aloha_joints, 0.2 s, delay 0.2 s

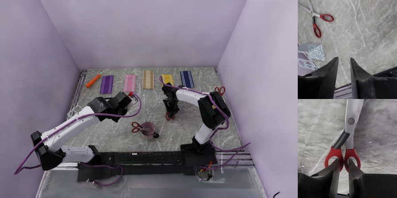R joints 25 94 55 -45 -2 18, 232 -177 35, 11 9 -99, 12 -99 -7, 15. L joints -55 72 71 -67 -24 3, 192 150 202, 53 -6 -85, -69 -61 -39, 22. Camera -203 -2 923, 55 -4 -84, -11 -99 -2
[-0.960, 1.252, 1.233, -1.171, -0.413, 0.047, 0.25, 0.437, 1.633, 0.968, -0.780, -0.028, 0.321, 0.17]

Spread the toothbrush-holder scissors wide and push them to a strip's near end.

[-0.961, 1.252, 1.233, -1.171, -0.413, 0.047, 0.25, 0.423, 1.694, 0.959, -0.740, 0.040, 0.387, 0.00]
